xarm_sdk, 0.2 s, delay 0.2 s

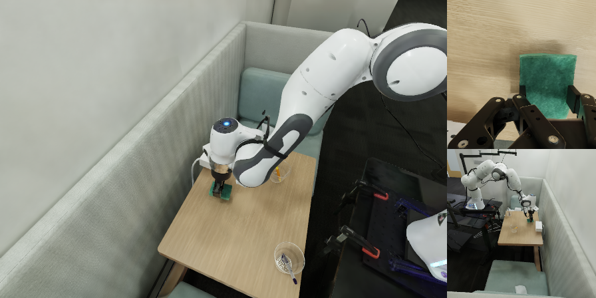R 618 106 38, 0 1 -100, -32 95 1, 51. Camera 393 496 787, 33 -58 -75, -84 -54 5
arm.set_servo_cartesian([617.6, 105.9, 37.8, 179.7, 0.0, -161.1])
arm.set_gripper_position(491)

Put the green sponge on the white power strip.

arm.set_servo_cartesian([632.9, 84.6, 108.5, 179.6, 0.1, -135.5])
arm.set_gripper_position(384)
